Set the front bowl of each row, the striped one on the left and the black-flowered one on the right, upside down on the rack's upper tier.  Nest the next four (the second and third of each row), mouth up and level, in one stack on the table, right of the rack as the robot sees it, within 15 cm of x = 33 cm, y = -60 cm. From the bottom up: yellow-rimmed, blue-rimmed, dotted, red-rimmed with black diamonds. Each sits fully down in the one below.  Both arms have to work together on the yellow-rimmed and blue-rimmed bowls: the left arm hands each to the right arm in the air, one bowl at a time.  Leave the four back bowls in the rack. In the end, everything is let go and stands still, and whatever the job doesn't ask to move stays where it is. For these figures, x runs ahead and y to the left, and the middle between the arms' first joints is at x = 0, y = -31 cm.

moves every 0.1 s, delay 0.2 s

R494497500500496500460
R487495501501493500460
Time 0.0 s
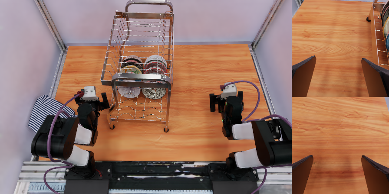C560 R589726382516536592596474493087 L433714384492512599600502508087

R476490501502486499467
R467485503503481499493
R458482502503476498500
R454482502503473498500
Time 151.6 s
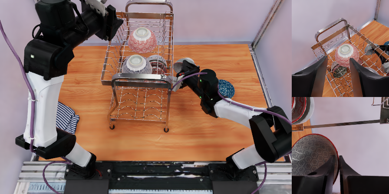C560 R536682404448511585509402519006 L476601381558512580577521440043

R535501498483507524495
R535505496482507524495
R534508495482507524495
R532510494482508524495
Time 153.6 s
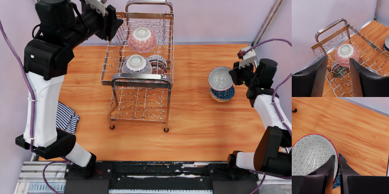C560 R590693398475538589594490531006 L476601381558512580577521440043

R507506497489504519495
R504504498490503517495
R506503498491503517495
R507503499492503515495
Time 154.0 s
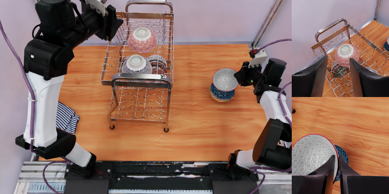C560 R596696397475544586597509523006 L476601381558512580577521440043

R505503498493502514495
R503503499494501513495
R502502499494501512495
R502501499494501512495
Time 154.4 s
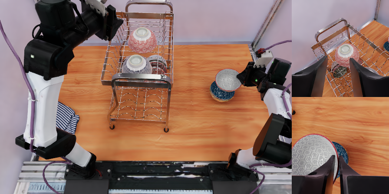C560 R600698397476548584597519517006 L476601381558512580577521440043

R501500500495501511495
R499499500496500509495
R497498500497499508495
R496497500498499507495
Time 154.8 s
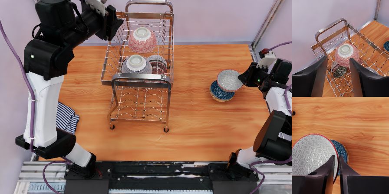C560 R602700396475549583596526513006 L476601381558512580577521440043

R496496501498499506495
R497496501499499506495
R497496501499499506495
R497496501499499505495
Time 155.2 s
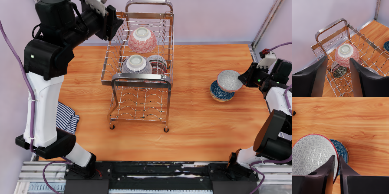C560 R602700396475550583595527512006 L476601381558512580577521440043

R497498500499499504495
R497500500
R498501499
hold
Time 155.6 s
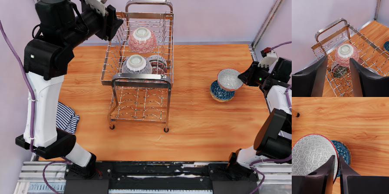C560 R601699396472549583594531513005 L476601381558512580577521440043

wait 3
R500510502
R499519504499500500495
R499530506499500501495
R497537506
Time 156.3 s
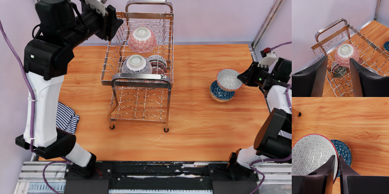C560 R601699396471549582594533513005 L476601381558512580577521440043

R496531503499500501495
R496527502
R497520503502500500495
R497518502
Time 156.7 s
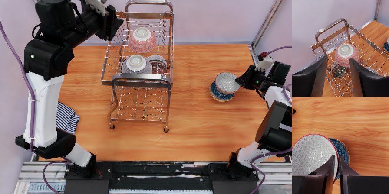C560 R601708398471552581593535511005 L476601381558512580577521440043

R495521500
R495519499
R495517499
R495515498
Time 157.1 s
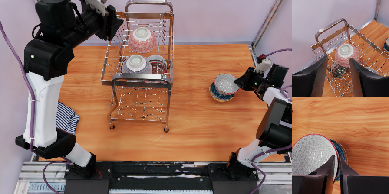C560 R602712399471551581593536511005 L476601381558512580577521440043

R495515498
R495515498
R495516498
R494515497
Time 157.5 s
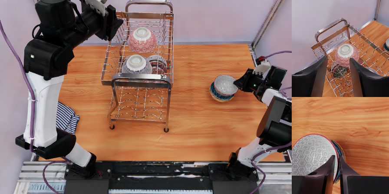C560 R602715399471550582593535511005 L476601381558512580577521440043

R494513496
R494509497
R494508497
R494508497
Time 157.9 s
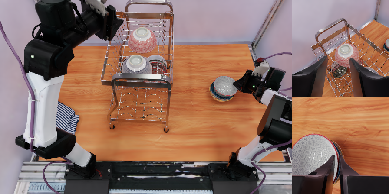C560 R602717399471550582593535511005 L476601381558512580577521440043

R494508496
R494507497
R496504498
R498501500
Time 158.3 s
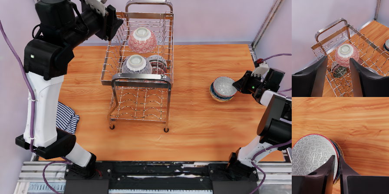C560 R601718398471550582593535511005 L476601381558512580577521440043

hold
hold
hold
R500501500499500500525
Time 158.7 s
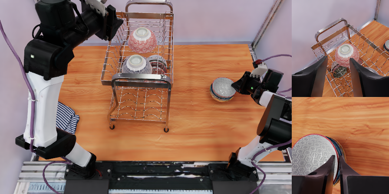C560 R600719398471550582593535512005 L476601381558512580577521440043

R500501500499500500525
R500501500499500500522
hold
hold
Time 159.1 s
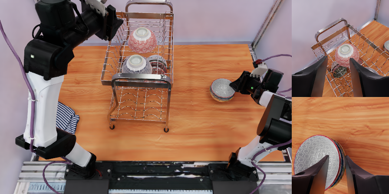C560 R600718398470549582593535512028 L476601381558512580577521440043

R501502499
hold
R501494499
R501486500
R501475496
R501463494
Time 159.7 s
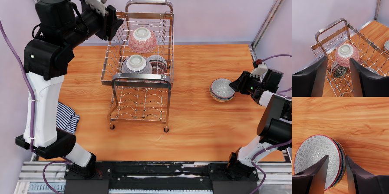C560 R600719398470550581593536512029 L476601381558512580577521440043

R499455487
R499452481
R499466484
R501482488
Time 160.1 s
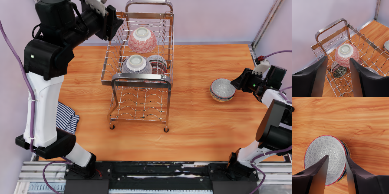C560 R599710396470550581592536512029 L476601381558512580577521441043

R503495493
R504499495
R505497497
R505496498
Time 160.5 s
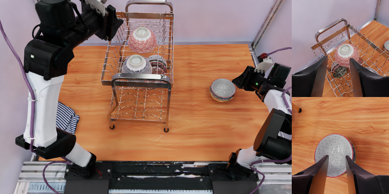C560 R598704394469550581592536513029 L476601381558512580577521441043

R505495499
R503495501
R501495501
R500497501
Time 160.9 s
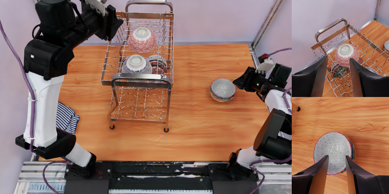C560 R599705393470551581593536512029 L476601381558512580577521441043

R500498500
hold
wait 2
R497494501503498498512
R494490501505496496512
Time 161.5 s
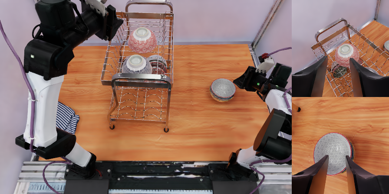C560 R599704393470550581593536512029 L476601381558512580577521441043

R486486502508492492509
R478483503511488489500
R468486504512484486500
R461490505514482484500
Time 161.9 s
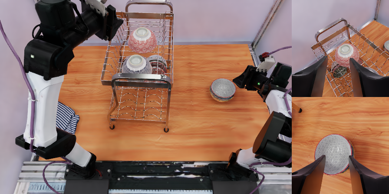C560 R598701393470548582594531517041 L476601381558512580577521441043

R458497505514481483500
R457503503513482483500
R458507503513483483500
R458508504514483482500
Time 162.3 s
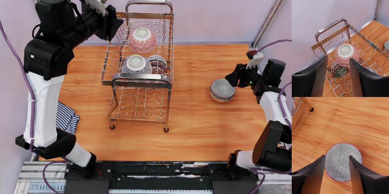C560 R587695394460541582592514537041 L476601381558512580577521441043

R459508505514484482500
R459508506515484482500
R459508506515485482500
R459510506516485482500
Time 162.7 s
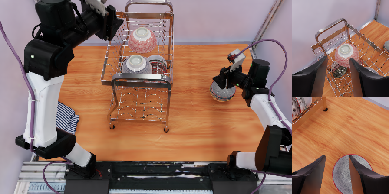C560 R572694395449537578582495556041 L476601381558512580577521441043

R459512506515485482500
R458514507515485482500
R473516507510491487500
R472517507510491487500
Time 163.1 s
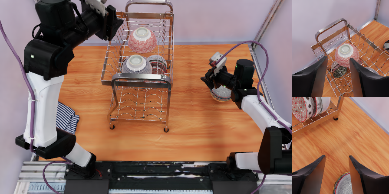C560 R557693395440533572567473569041 L476601381558512580577521441043

R470515507511491487500
R475514506509493489500
R467514505510490488500
R467512508512490488500
